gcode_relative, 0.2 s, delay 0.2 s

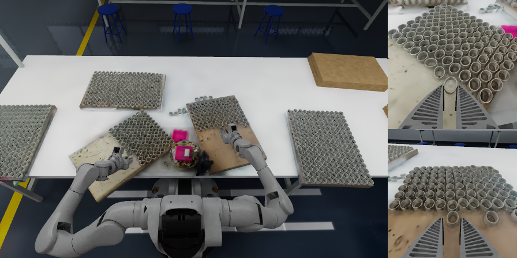R 633 -261 76, 76 18 -62, 22 -98 -1, 34. L 423 344 76, 58 -10 -81, -16 -99 0, 26. Camera -168 -18 1261, 57 -3 -82, -1 -100 2

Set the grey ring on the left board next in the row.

T1 G91 G1 X0.4 Y0.3 Z0.0
T2 G91 G1 X0.4 Y-0.7 Z0.4 A0.0 B0.0 C0.0 S22.2
